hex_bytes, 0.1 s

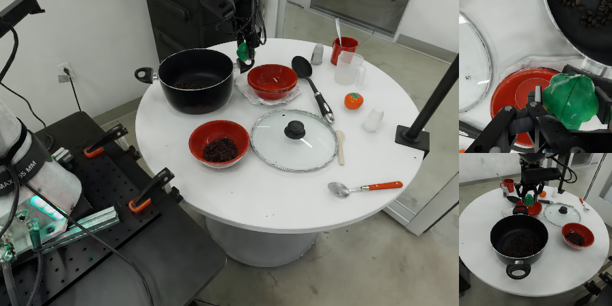R 34 411 762, 4 100 0, -47 2 88, 53. Camera 573, -3 75 66, 100 4 0

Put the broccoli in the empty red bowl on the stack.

75C7C080F80280288ADB7
